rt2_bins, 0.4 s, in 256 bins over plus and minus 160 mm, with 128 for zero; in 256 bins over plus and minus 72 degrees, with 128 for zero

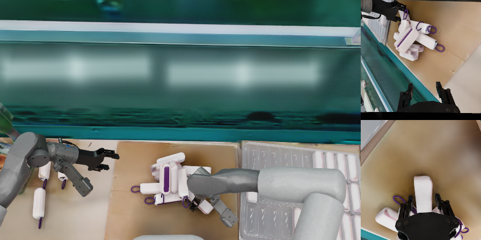R 327 -78 28, 0 1 -100, -75 66 0, 52. L 423 229 151, 14 -67 -73, -42 63 -65, 54. Camera 59 -4 1197, 45 0 -89, 2 -100 1

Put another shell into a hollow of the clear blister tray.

0 129 127 128 128 127 128 255 128 128 128 128 128 128 65
